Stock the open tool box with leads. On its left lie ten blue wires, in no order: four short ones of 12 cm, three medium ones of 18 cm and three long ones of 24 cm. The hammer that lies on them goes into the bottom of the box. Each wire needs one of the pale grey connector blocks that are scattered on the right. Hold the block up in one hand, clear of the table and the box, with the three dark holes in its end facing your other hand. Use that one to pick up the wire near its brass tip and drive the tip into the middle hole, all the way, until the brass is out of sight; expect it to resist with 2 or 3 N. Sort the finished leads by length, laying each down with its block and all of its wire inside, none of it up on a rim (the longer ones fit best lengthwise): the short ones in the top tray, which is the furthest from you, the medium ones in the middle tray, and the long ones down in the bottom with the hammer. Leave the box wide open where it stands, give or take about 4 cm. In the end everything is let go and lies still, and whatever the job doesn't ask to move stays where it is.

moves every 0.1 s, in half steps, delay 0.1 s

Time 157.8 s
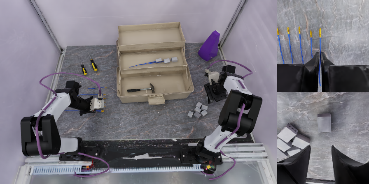C560 R602725367496595529597497525041 L439723350558581509501511401001

R501472531526490502500
R500474524520492501500
R501474520518492501500
R501474518516492500500
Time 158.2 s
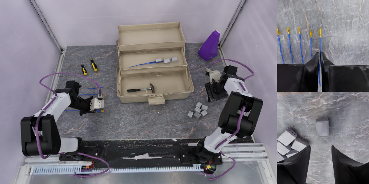C560 R602725369494593535597496526041 L439723350558581509501511401001

R502476516514494500500
R500484510508496501500
R499494506
hold
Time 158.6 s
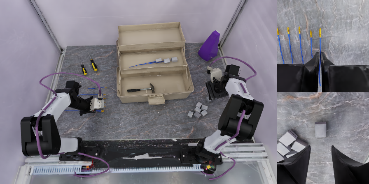C560 R602721371493591541596494528041 L439723350558581509501511401001

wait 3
R502508502
R501516506500500502500
R500530512499500504500
R500544516499500506500
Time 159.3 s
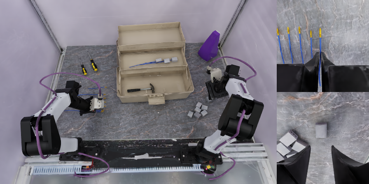C560 R602721371493590542596495529041 L439723350558581509501511401001

R498548514497500508500
R498546512497500506500
R497532506
R497522504
